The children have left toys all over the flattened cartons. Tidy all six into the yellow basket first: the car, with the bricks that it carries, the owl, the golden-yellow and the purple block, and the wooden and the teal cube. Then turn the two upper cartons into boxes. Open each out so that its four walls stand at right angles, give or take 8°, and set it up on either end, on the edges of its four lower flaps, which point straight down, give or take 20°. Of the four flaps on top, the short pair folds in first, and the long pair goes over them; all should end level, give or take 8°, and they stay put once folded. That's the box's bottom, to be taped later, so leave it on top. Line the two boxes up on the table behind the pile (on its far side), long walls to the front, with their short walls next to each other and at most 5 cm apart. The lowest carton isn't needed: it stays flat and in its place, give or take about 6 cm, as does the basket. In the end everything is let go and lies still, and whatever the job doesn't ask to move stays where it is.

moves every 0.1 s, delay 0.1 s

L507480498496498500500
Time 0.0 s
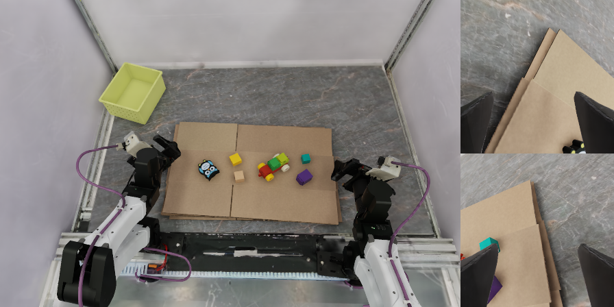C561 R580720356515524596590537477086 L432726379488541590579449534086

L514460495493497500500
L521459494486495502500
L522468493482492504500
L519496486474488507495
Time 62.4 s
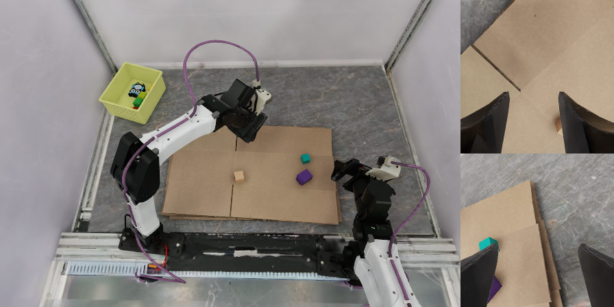C561 R580720356515524596590537477086 L505715384544582536567496426051

L531506481499500508500
L525506485499499507500
L526507482499500508500
L527507482499500508500
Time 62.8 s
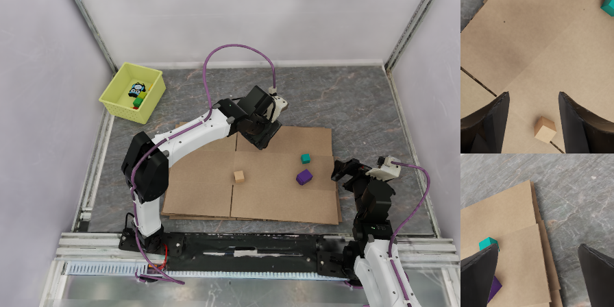C561 R580720356515524596590537477086 L515715378543584533565496424051

L532506482499500508500
L524507484500500508500
L525508481499500508500
L525509480499500509500
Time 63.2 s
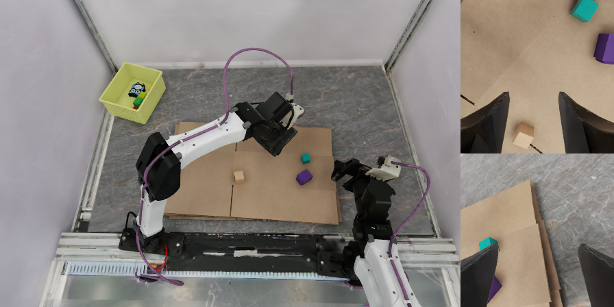C561 R580720356515524596590537477086 L525716372542586530562497422051

L531508480499500509500
L523509483500500508500
L522511480500500509500
L522511478500500509500
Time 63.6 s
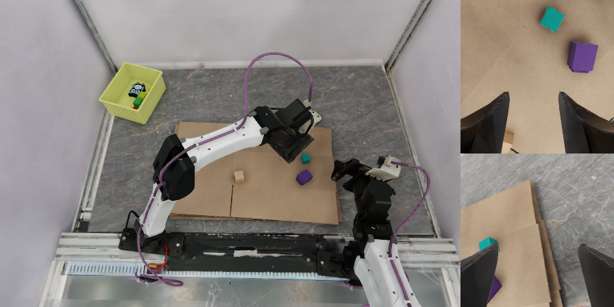C561 R580720356515524596590537477086 L535716365541587526560496420051

L527509481500500508500
L521511484500500508500
L514517487501499508500
L508520491502498507500
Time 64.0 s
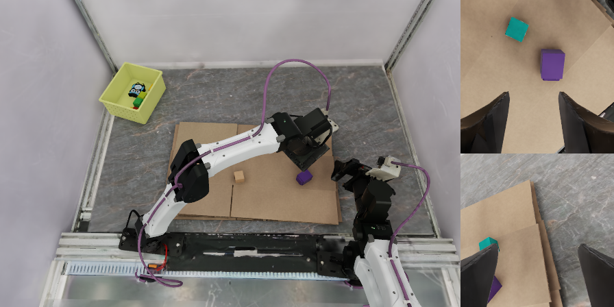C561 R580720356515524596590537477086 L544717359541588524557496418051

L508520494502498506500
L509518496503498505500
L510516497503498504500
L509513498504498503500
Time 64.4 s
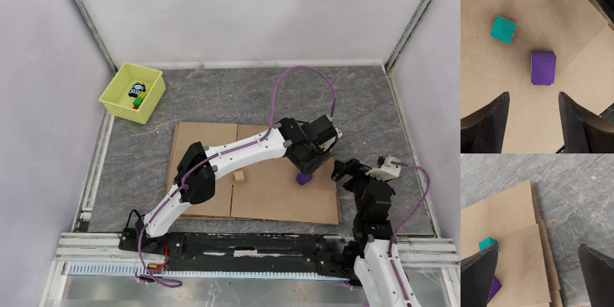C561 R580720356515524596590537477086 L546721357538590523557496418051

L509510499504498502500
L511509500505499501500
L512511500505499501500
L511512501505499502500
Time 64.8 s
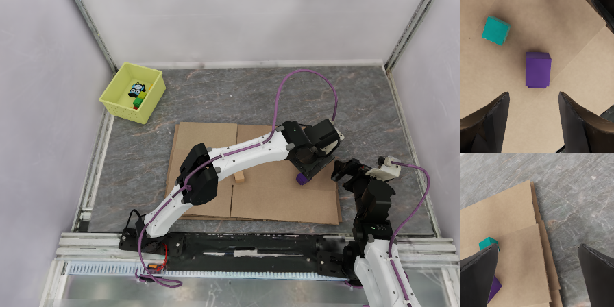C561 R580720356515524596590537477086 L548723355538590522557496418051

L509511501504498502500
L507508502504498502500
L506505503504498502500
L506503503505499501500
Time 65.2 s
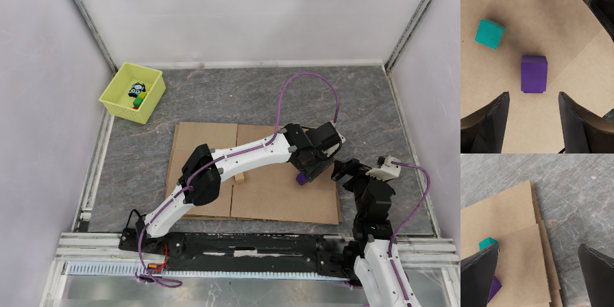C561 R580720356515524596590537477086 L549725354538590522557496418051

L506504503505499502500
L503506502504499502500
L501505502502499502500
L499503501
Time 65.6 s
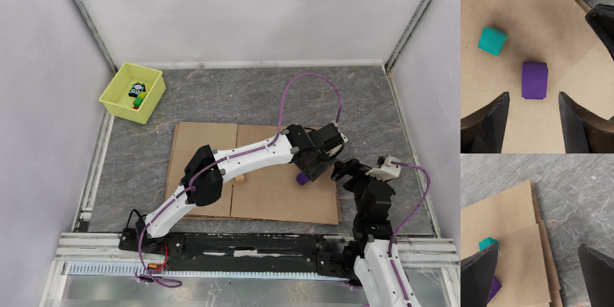C561 R580720356515524596590537477086 L551726355537589526558499418051

hold
L499498501
L498499500
L498500500
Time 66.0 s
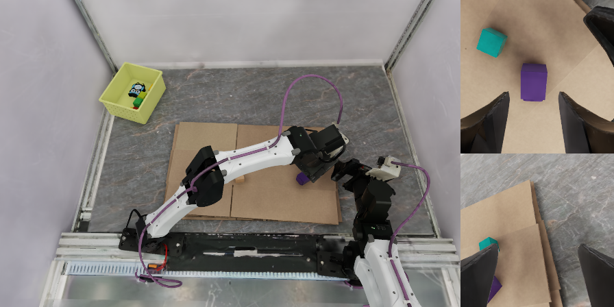C561 R580720356515524596590537477086 L551726355537589527558500418051

L497501499
L497501499
L498501500
L498501500
hold
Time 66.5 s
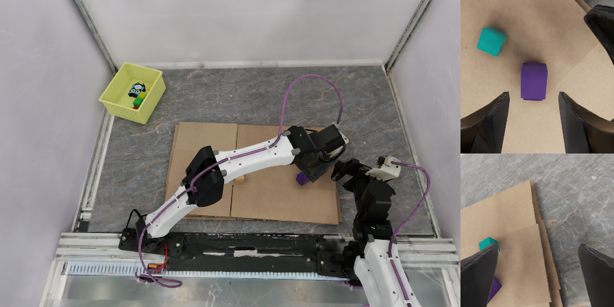C561 R580720356515524596590537477086 L551726355537589527558501418051

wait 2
L500510500500503500500
L500517500500505500500
L500523501500507500500
L501517502500506499500
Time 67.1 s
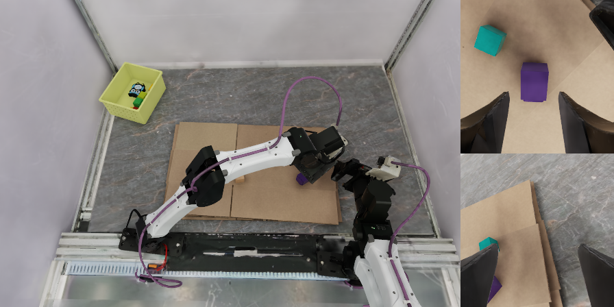C561 R580720356515524596590537477086 L550728355536590526558501418051

L504510503501505497500
L506507504502504496500
L504508503501503497500
L503508502501503497500
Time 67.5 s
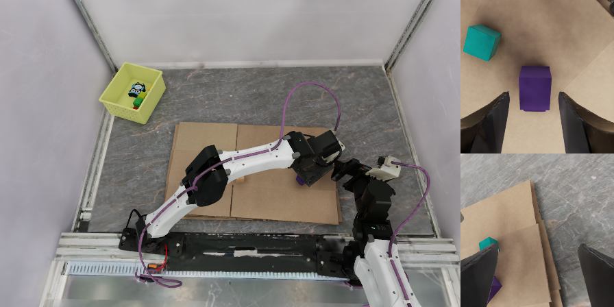C561 R580720356515524596590537477086 L549734355535591524555501416051

L504506502501502497500
L503508502501502497500
L503506503501502497500
L503505502501502497500
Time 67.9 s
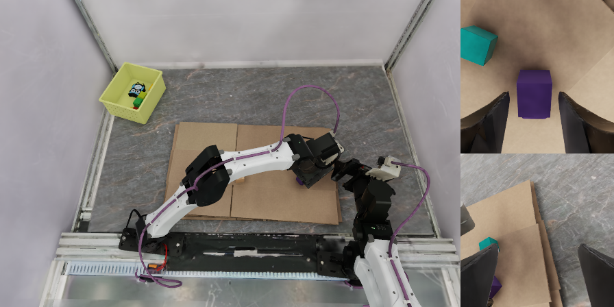C561 R580720356515524596590537477086 L550737355535591524555501416051

L503501503501502497500
L503499503501502497500
L503499502501502498500
L502499502501502498500
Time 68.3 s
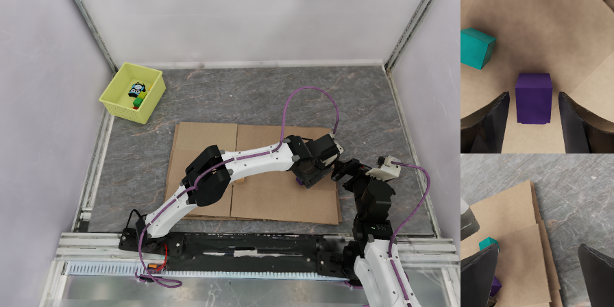C561 R580720356515524596590537477086 L550738355536590524555501416051

L502499502501502498500
L501499502
L500498501
L501495501
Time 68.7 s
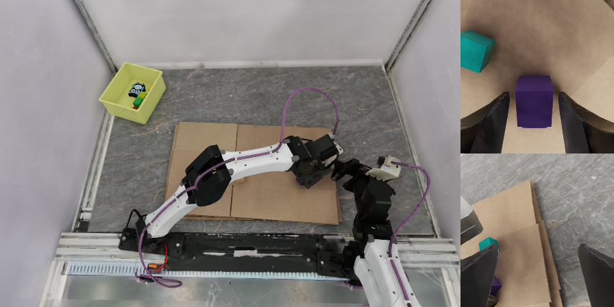C561 R580720356515524596590537477086 L550739355536590524554501416051

L502494501
L501493500
L501493500
L500494500
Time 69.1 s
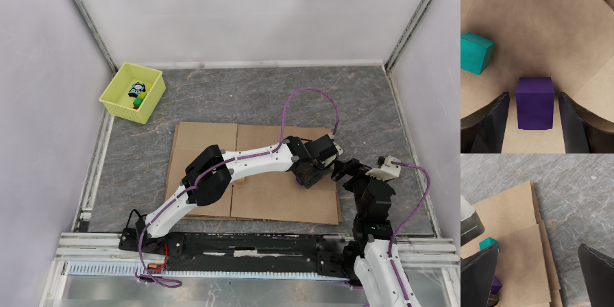C561 R580720356515524596590537477086 L550739355537590524553501415051

L500494500
L500495500
L500496500
hold
hold
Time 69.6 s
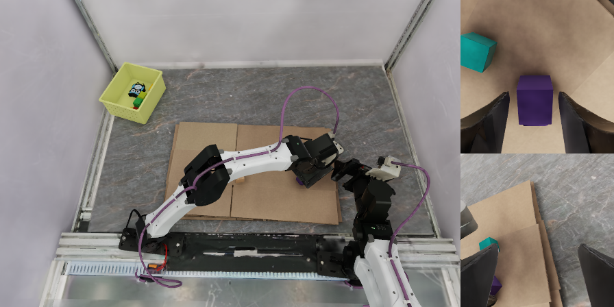C561 R580720356515524596590537477086 L550738355538589524553500415051

hold
hold
L500501500500500501460
L500501500500500501460
L500501500500500501460
